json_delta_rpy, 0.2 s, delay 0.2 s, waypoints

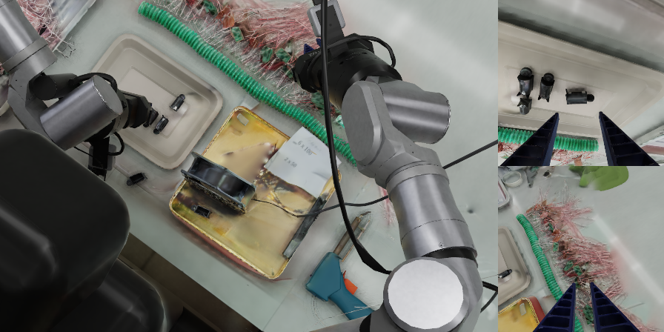R 518 -67 219, 35 61 -71, 87 -50 -1, 19. L 293 172 46, 30 12 -95, -36 93 0, 50. Camera 156 -201 1197, 14 10 -98, 58 -81 0

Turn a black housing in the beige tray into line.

{"right": {"position": {"x": 0.3, "y": -0.4, "z": 0.2}, "rotation": {"roll": 0.1, "pitch": 0.0, "yaw": -0.1}}, "left": {"position": {"x": 0.1, "y": 2.2, "z": -21.4}, "rotation": {"roll": -0.1, "pitch": 0.3, "yaw": 0.2}}}
